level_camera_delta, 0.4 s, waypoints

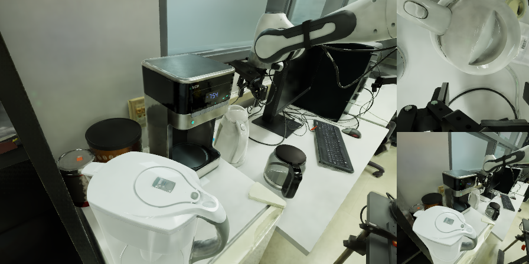R 238 368 816, -4 99 9, -54 -10 83, 87. Camera 653, 4 55 83, 100 -7 0

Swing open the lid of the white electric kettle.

R496510499498499500501
